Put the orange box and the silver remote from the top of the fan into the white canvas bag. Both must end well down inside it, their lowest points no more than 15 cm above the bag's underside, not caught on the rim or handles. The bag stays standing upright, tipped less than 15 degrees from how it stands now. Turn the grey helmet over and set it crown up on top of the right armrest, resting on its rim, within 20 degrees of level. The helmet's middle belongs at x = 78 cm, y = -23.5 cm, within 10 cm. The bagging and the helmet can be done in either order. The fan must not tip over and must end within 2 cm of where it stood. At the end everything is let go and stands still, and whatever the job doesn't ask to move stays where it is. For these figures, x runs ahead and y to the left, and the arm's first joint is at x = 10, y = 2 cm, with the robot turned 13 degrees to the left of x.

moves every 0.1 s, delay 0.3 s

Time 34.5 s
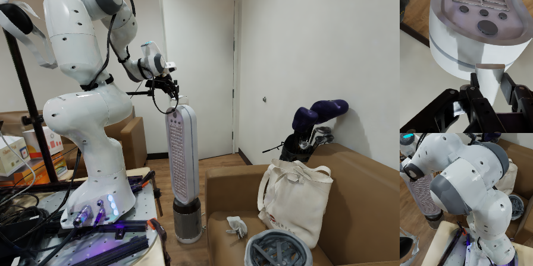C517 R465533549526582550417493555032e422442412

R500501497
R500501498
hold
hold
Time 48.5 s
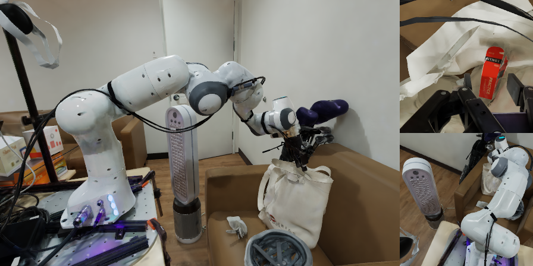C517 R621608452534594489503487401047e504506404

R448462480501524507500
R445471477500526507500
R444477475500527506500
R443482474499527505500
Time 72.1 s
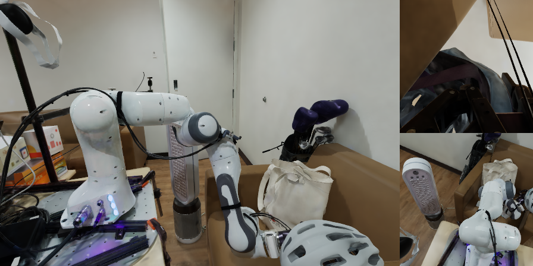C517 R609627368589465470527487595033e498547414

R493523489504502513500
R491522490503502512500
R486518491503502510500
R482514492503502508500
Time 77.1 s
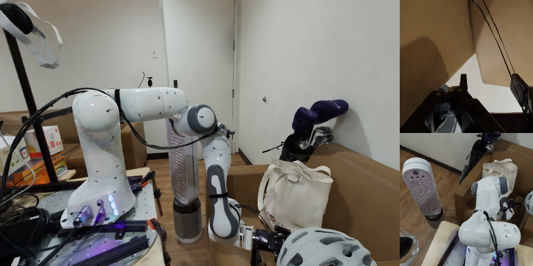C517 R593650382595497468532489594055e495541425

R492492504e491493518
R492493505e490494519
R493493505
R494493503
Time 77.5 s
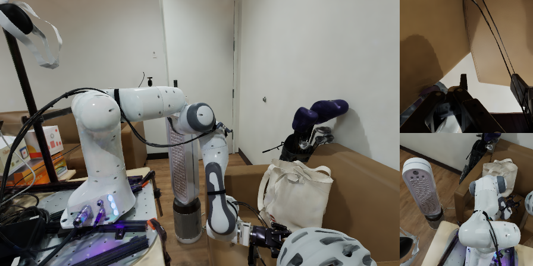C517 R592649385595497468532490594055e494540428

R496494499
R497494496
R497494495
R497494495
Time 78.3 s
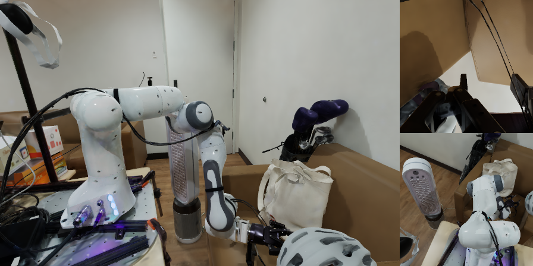C517 R590648386594498467533491594055e492539431

hold
hold
hold
hold
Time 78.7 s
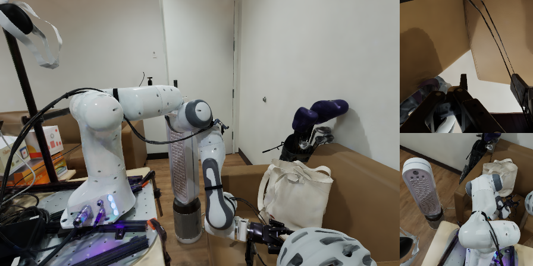C517 R589647386594498467533491594055e491538433

hold
hold
hold
hold
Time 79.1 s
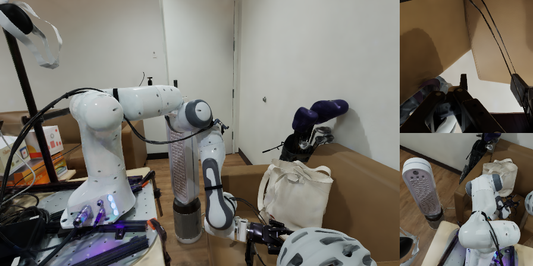C517 R589647386594498467533490594055e491538433

hold
hold
hold
hold
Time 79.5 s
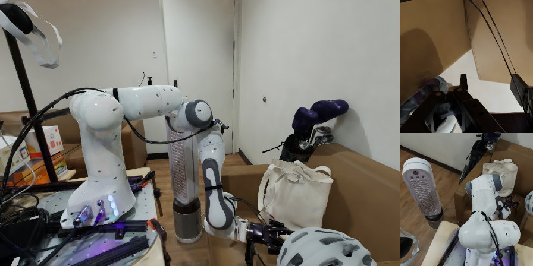C517 R589647386594498467533490594055e491538433

hold
hold
hold
hold
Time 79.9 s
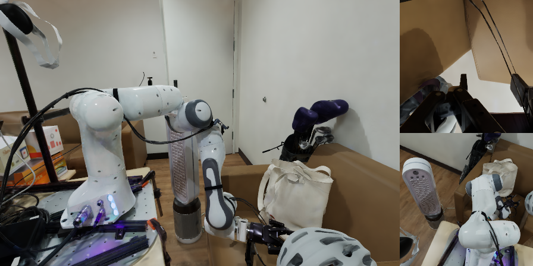C517 R589647386594498467533490594055e491538433

done
